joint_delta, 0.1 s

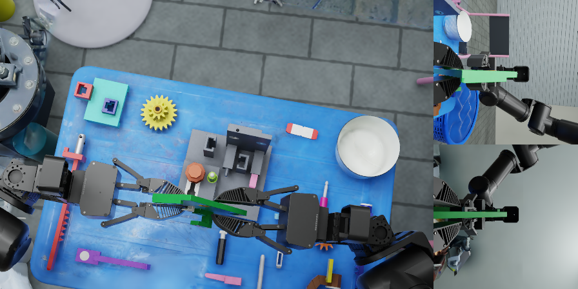R joints 0 -29 46 -71 -33 -48 56, 257 -6 215, 12 98 17, 99 -12 -1, 20. L joints -8 41 -45 -78 34 -34 -67, 266 57 209, -12 -99 -5, -99 12 1, 8. Camera 172 0 1089, 21 0 -98, 1 -100 0

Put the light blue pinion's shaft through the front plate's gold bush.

R502496498507488491512501 L500500500500500500500492
